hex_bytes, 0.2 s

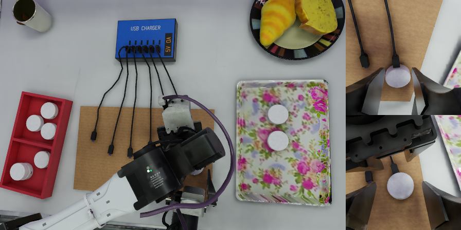R -77 650 -67, 10 29 95, 99 5 -13, 75. L -81 651 -14, 3 94 35, 99 -9 14, 42. Camera 705, -19 98 11, 98 19 0

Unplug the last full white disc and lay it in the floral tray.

7ED7D28367F77FF82143B8157DE84583280678D82A
